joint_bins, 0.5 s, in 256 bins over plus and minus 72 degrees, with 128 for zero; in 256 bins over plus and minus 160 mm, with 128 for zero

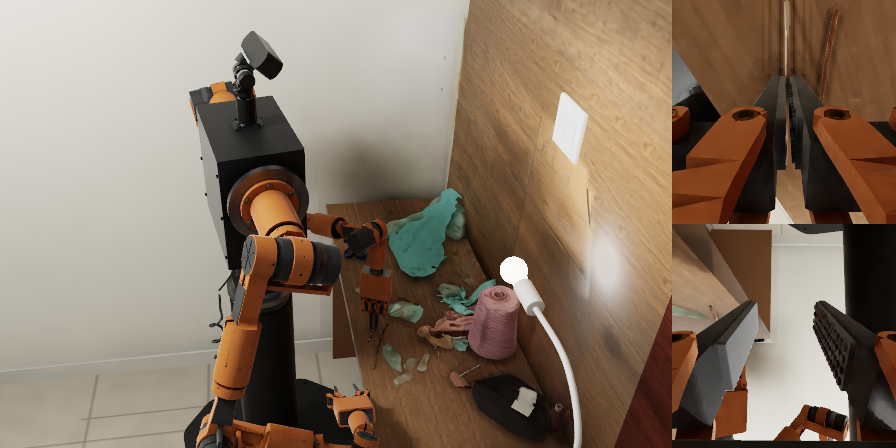R joints 69 -74 -76 -87 81 85 70, 152 -203 40, 15 85 -50, -99 17 0, 38. L joints -97 -111 153 -85 3 107 -119, 311 12 28, 0 0 -100, 82 -58 0, 2. Torso joints 14. Base. Camera -239 -1331 1359, 26 79 -56, 95 -31 0

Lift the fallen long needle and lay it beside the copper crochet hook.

128 128 128 128 128 128 128 142 128 129 128 130 128 125 128 0 128 128 128 128
